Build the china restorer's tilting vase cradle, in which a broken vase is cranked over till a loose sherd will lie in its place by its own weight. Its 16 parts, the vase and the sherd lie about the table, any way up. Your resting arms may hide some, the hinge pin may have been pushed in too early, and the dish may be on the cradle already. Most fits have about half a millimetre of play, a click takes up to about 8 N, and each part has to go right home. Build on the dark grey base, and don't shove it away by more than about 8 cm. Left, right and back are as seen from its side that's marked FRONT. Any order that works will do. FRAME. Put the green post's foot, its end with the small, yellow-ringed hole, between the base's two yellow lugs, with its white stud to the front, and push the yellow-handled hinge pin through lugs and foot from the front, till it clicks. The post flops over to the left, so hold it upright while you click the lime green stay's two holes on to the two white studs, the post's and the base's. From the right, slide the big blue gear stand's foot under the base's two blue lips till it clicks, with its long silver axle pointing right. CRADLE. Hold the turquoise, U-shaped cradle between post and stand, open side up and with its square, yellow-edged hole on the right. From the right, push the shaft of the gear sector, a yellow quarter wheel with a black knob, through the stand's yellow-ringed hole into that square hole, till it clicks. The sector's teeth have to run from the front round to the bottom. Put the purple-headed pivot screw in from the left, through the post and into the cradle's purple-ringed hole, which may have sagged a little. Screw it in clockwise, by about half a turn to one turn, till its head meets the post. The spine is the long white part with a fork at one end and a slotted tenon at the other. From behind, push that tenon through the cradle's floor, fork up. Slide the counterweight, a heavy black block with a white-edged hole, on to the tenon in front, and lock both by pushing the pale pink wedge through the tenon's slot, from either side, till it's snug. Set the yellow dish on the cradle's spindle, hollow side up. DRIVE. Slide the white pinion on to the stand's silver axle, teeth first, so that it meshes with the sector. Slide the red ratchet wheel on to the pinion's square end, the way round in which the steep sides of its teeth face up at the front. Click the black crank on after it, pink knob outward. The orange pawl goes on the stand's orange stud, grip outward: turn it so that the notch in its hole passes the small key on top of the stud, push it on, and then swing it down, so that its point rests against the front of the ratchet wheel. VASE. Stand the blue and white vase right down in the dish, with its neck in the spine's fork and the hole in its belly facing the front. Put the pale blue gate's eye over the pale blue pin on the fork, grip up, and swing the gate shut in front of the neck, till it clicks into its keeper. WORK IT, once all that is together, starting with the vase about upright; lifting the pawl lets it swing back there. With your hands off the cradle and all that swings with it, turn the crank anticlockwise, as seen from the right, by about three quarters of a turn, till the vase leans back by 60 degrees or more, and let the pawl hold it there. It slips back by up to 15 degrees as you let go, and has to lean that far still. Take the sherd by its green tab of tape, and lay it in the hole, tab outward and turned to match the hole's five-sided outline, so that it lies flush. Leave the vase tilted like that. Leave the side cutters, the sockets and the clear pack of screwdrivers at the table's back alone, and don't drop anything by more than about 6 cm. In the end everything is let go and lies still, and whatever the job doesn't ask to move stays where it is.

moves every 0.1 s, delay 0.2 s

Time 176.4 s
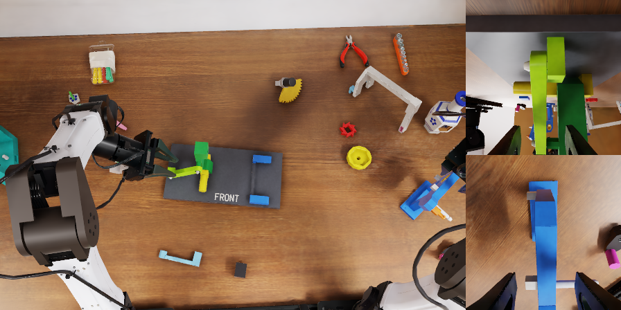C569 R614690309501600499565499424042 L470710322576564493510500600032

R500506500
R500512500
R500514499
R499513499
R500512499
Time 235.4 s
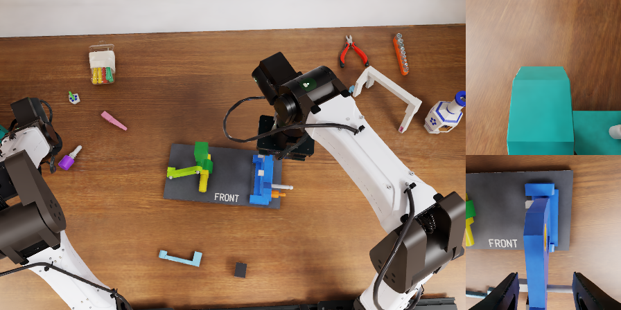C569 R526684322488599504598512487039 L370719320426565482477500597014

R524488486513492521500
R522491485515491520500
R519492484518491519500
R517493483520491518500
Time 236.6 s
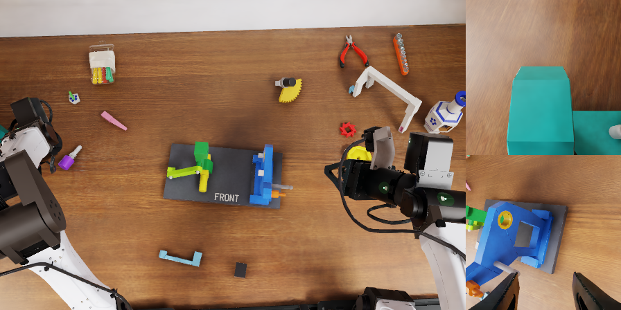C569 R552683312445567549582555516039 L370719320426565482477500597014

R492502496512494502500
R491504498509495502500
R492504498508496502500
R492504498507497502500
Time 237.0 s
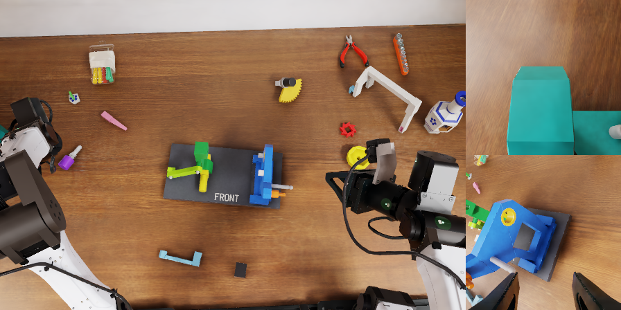C569 R552685310441559555580554527039 L370719320426565482477500597014

R491504497507497502500
R492502497505497502500
R493500496503498502500
R494498497502498502500
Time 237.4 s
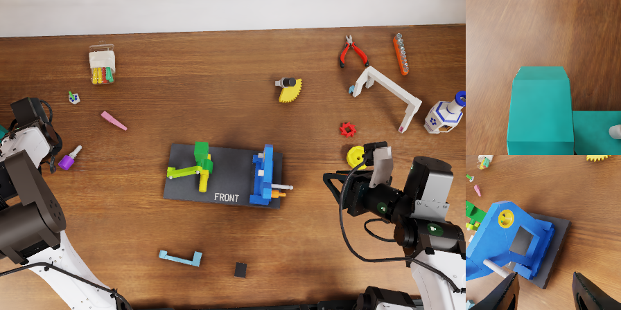C569 R552688311440555559579552532039 L370719320426565482477500597014

R494497497502498502500
R494497497502498501500
R494497497502498501500
R496498498
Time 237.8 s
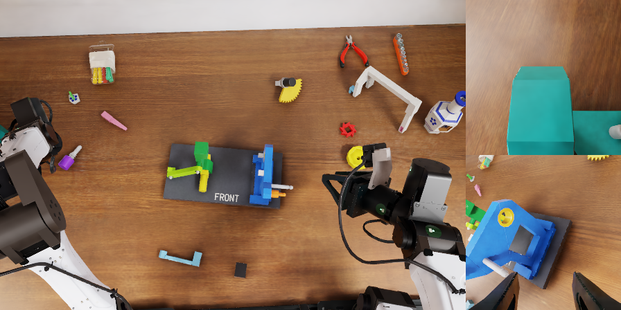C569 R551688311440555559579552532039 L370719320426565482477500597014

R497499499
hold
hold
hold
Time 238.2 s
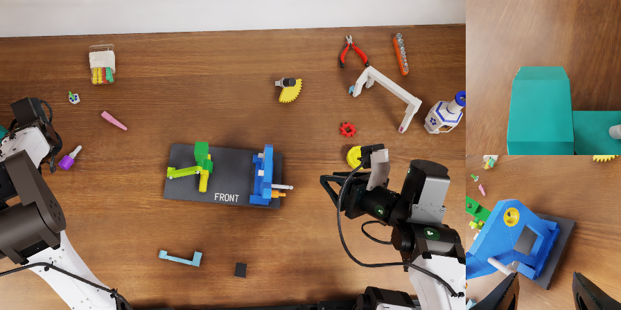C569 R550688310439553558578552534039 L370719320426565482477500597014

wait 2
L506483497
L513467494500501500490
L514446487500501501490
L511430486502500503490
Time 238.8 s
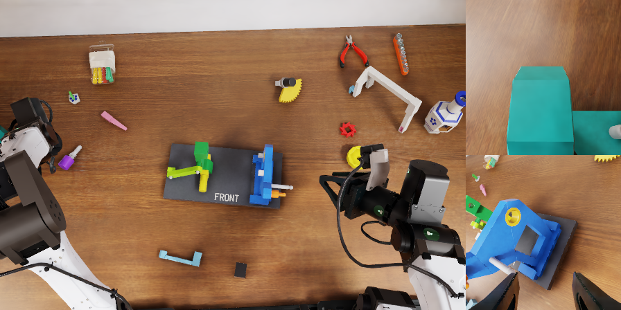C569 R550687310439553558578552534039 L371718318427565480476503597014

L504421483502499504490
L497420481502497505490
L492419483502497505490
L491417481502498506490
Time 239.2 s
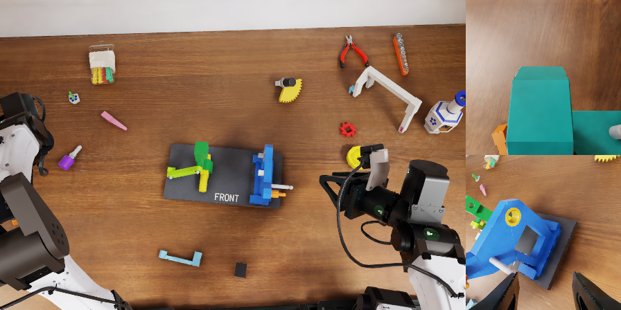C569 R550687310439553558578552534039 L375701310430567475477512597014

L505419490501504504490
L520421499500511503490
L529437511502515501490
L534452519503518500490
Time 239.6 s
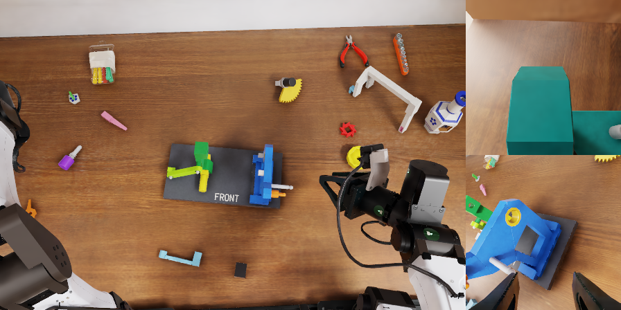C569 R550687310439553558578552534039 L376680303431567472477517596014

L532465519503517499490
L534473518502517498490
L537475518502518497490
L535475517503517497490
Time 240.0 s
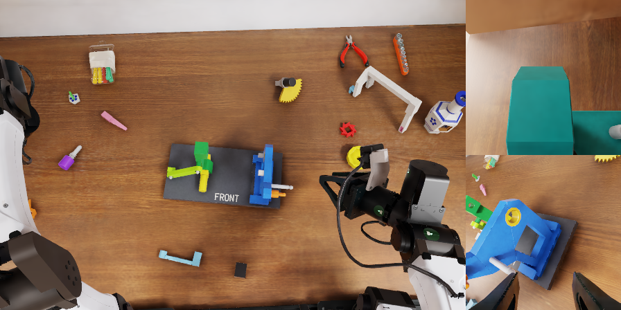C569 R550687310439553558578552534039 L387667308429568483495520598014

L536476517504517497490
L538478516504518497490
L536480514504516497490
L537481513504517497490
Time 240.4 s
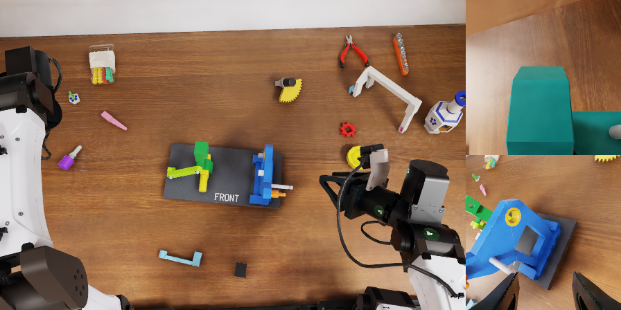C569 R550687310439553558578552534039 L398664313430571494514522596014

L539482513504518496490
L537482511504517496490
L538483510504517496490
L540483509504518496490
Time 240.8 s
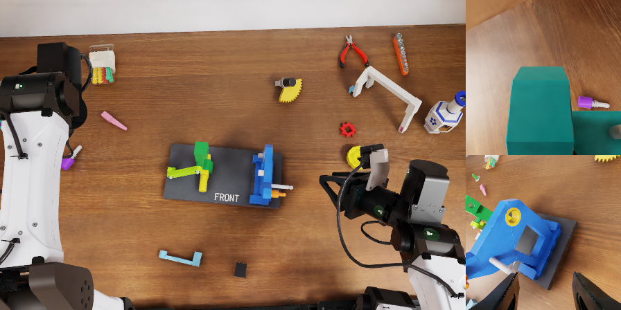C569 R550687310439553558578552534039 L411662318434575506533522592014

L538484508504516496490
L539485506503517496490
L541485505503518496490
L538486504503517496490
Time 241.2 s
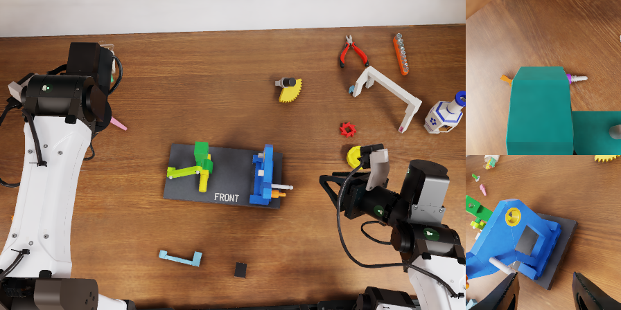C569 R550687310439553558578552534039 L423661321439578516550522584014

L539486502503517495490
L541487500503518495490
L538487500503517495490
L540489497503518495490
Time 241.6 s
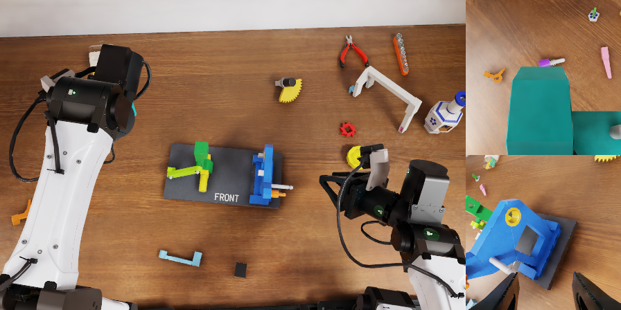C569 R550687310439553558578552534039 L435661322446580525565522572014

L541491496502518495490
L538492496502517495490
L538496494501517495490
L540499491501518494490
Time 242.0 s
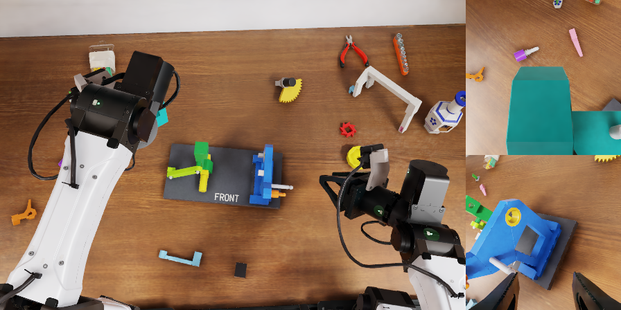C569 R550687310439553558578552534039 L448660322455583533579519558014

L537500491501517495490
L537504488499517495490
L539507487498518495490
L536507487499517495490
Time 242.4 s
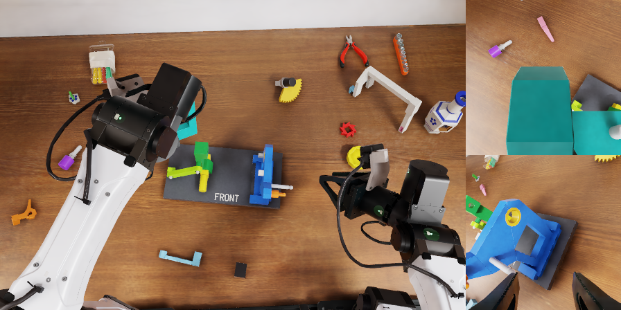C569 R550687310439553558578552534039 L460660320465585540589517543014

L535510485498517494490
L535513483498518494490
L534514482498517494490
L532520480497516494490
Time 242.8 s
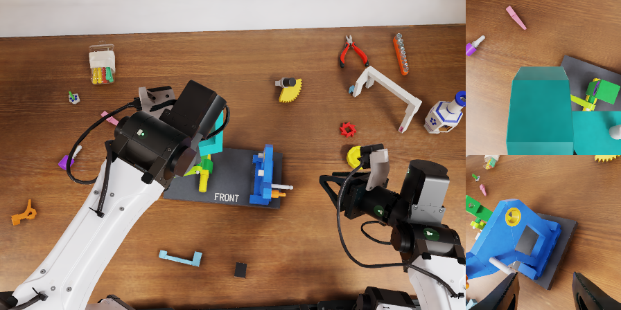C569 R550687310439553558578552534039 L471664317475587542595515526014

L529525480497515494490
L528528478496516494490
L520519483497512496490
L515522484497509496490
